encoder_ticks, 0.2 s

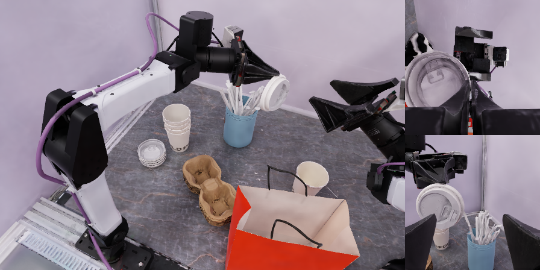R joints 13 100 61 76 -46 30, 403 -66 375, 35 83 44, 92 -38 -1, 85. L joints -13 94 87 -2 49 -81, 398 59 392, 46 -88 -10, 2 -10 99, 3. Camera -119 -2 733, 61 27 -74, 41 -91 0
2201,3181,2746,2916,1524,2391,85,1900,3118,3033,2025,2606,1124,3

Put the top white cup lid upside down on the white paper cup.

2201,3181,2746,2916,1524,2391,86,1857,3222,3130,2218,2557,876,0
